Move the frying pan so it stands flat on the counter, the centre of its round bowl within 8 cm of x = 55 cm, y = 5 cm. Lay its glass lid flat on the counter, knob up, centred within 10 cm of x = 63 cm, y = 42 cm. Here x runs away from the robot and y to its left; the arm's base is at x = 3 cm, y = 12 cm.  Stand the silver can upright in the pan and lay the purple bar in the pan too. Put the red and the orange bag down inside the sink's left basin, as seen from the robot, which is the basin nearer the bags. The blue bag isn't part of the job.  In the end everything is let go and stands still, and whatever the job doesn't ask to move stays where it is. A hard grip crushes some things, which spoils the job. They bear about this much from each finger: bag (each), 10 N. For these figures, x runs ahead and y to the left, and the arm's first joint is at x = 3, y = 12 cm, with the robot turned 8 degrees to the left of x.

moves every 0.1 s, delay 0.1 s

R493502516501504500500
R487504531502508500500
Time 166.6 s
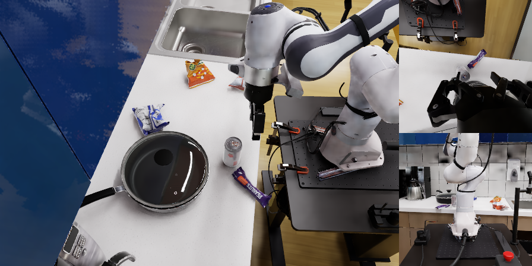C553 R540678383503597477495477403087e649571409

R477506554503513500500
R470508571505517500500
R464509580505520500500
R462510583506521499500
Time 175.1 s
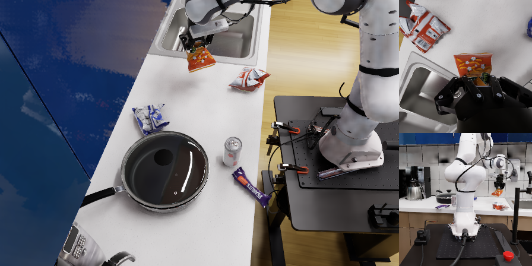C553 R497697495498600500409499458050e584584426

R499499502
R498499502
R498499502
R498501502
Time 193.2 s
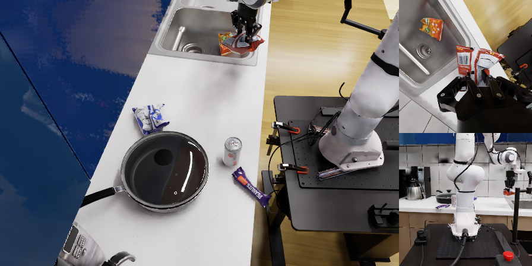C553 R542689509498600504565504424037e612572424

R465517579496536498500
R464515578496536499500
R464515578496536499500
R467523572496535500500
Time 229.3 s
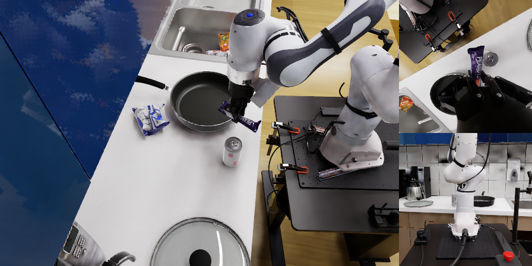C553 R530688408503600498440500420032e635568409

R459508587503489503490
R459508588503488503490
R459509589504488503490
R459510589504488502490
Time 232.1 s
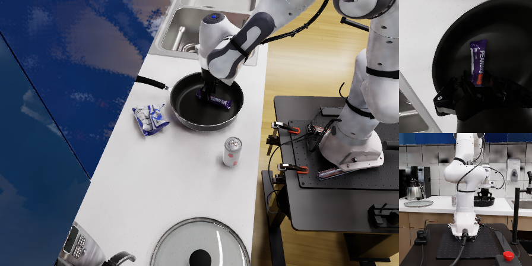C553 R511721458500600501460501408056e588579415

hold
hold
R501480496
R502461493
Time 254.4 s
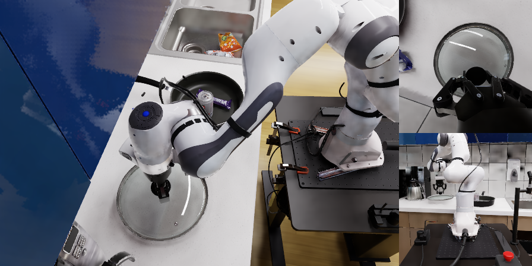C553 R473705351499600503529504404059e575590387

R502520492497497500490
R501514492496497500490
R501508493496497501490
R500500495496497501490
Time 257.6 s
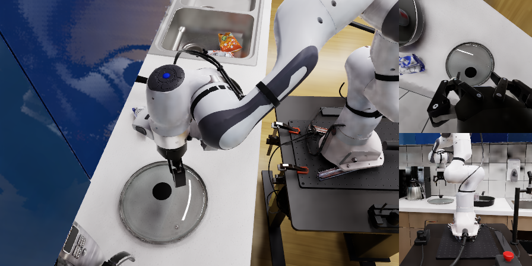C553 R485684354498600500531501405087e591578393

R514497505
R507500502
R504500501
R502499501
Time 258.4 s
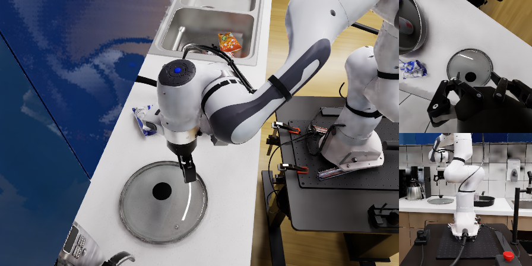C553 R490683356499600500531501405087e596576395

R499498500
R498498500
R498499499
hold
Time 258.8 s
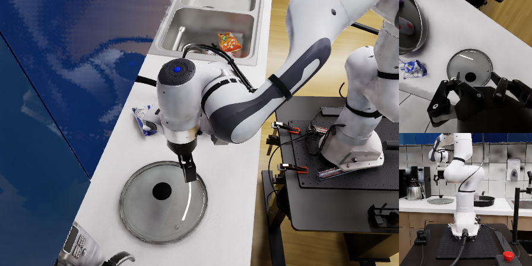C553 R490683356500600500531501405087e596575395

hold
hold
hold
hold
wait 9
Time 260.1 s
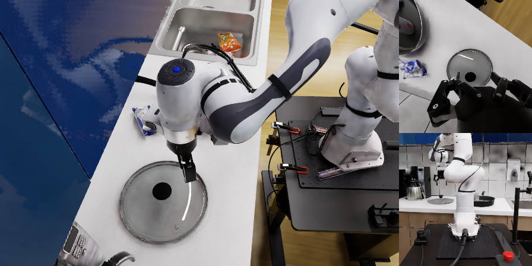C553 R490683356500600500531501405087e595576395

hold
hold
hold
hold
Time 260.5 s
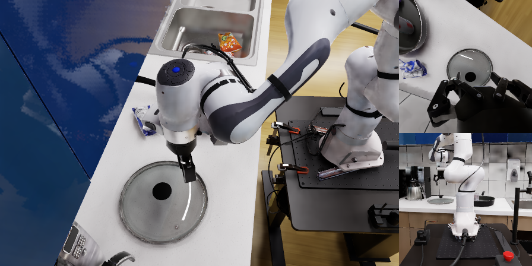C553 R490683356500600500531501405087e595576395

done
